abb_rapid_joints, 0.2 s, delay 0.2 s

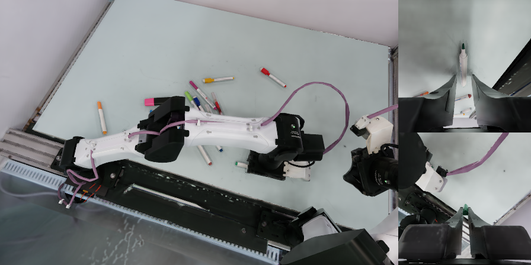R joints -41 59 51 -75 -31 -79, 154 -366 149, 41 33 -85, 63 -77 1, 11. L joints -73 153 139 -73 1 14, 150 -156 16, 0 -7 -100, -100 -6 0, 30. Camera -80 -67 712, 38 12 -92, 30 -96 0
T_ROB_R: MoveAbsJ [-41.0,59.2,50.5,-75.0,-31.2,-78.7], vmax, fine, tool0;
T_ROB_R: g_MoveTo 10.9;
T_ROB_L: MoveAbsJ [-72.7,152.9,138.8,-73.4,1.1,13.8], vmax, fine, tool0;
T_ROB_L: g_MoveTo 29.9;

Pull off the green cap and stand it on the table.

T_ROB_R: g_MoveTo 0.0;
T_ROB_L: MoveAbsJ [-72.6,146.1,142.4,-83.4,1.0,12.4], vmax, fine, tool0;
T_ROB_L: g_MoveTo 31.2;
